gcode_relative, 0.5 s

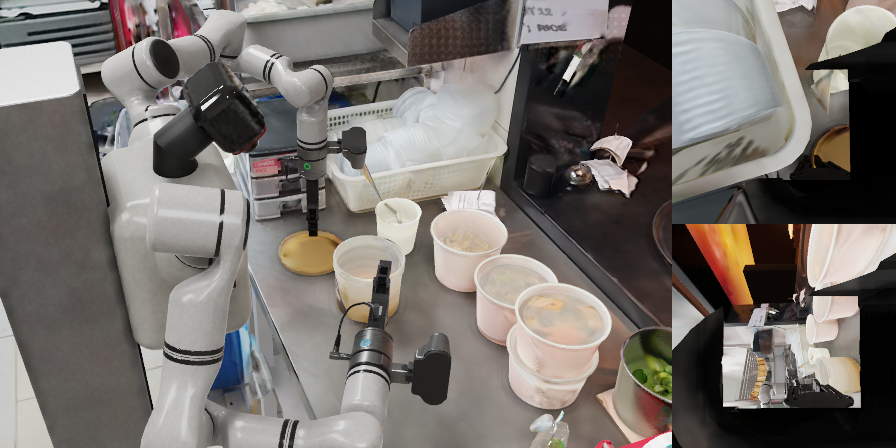R 270 -144 192, 49 87 0, 0 0 -100, 30. L 285 237 13, 0 0 -100, -34 -94 0, 12. Camera -107 -926 932, 29 75 -59, 94 -35 1

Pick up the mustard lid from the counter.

T1 G91 G1 X0.0 Y0.0 Z0.0 A0.0 B0.0 C0.0 S29.8
T2 G91 G1 X0.3 Y-0.9 Z-0.9 A-0.1 B0.0 C-0.1 S12.1
